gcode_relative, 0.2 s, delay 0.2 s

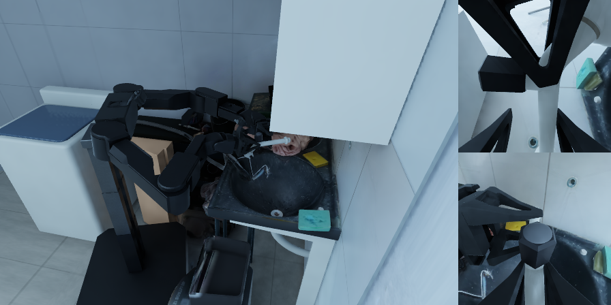R 553 -204 228, 96 14 -22, 15 -99 2, 21. L 611 -192 237, 13 -99 0, 1 0 -100, 49. Camera 316 -1114 826, 11 82 -56, 99 -14 0

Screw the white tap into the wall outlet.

T1 G91 G1 X0.0 Y0.1 Z-1.1 A0.0 B-0.2 C0.0 S0.0
T2 G91 G1 X-6.7 Y22.9 Z0.3 A0.1 B0.1 C-0.3 S50.1
